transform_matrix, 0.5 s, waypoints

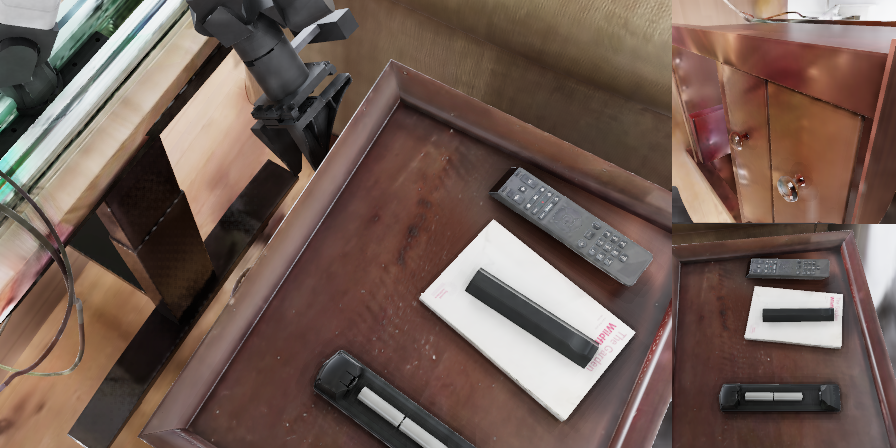R 275 124 200, 65 -10 -75, 76 1 65, 46. Camera 540 -226 1025, -22 34 -92, 85 53 0
matrix: 0.057 0.757 0.651 0.275 0.995 0.009 -0.098 0.124 -0.081 0.654 -0.752 0.200; gripper: 0.046

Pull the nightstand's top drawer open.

matrix: 0.059 0.731 0.680 0.309 0.992 0.031 -0.120 0.110 -0.109 0.682 -0.723 0.166
